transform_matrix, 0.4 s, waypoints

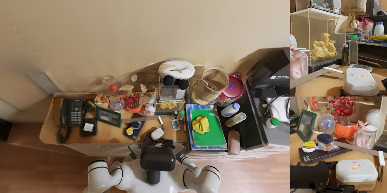R 225 -82 28, 64 56 -52, 65 -76 -2, 0. L 249 -19 17, 71 -68 -18, -69 -72 0, 60. Camera 23 34 1190, 42 2 -91, 5 -100 0
right matrix: 0.407 0.651 0.641 0.225 0.331 -0.759 0.560 -0.082 0.851 -0.016 -0.525 0.028; gripper: 0.000
left matrix: 0.129 -0.693 0.710 0.249 -0.118 -0.721 -0.683 -0.019 0.985 0.004 -0.175 0.017; gripper: 0.060

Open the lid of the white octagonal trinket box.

right matrix: 0.405 0.652 0.641 0.227 0.335 -0.758 0.559 -0.082 0.850 -0.012 -0.526 0.023
left matrix: 0.129 -0.693 0.709 0.249 -0.120 -0.720 -0.683 -0.020 0.984 0.003 -0.176 0.017; gripper: 0.018
